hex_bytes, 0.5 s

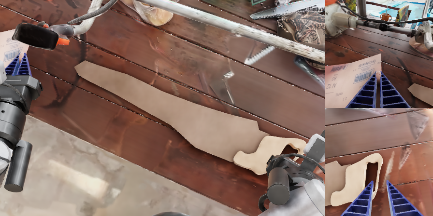R 289 1056 125, 26 86 43, 85 1 -53, 30. L -310 1016 365, 5 34 94, 100 -9 -2, 9. Camera 1115, 0 97 24, 100 0 0

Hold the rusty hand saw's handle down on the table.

75680290B800800800B6E800800800800800800FFF
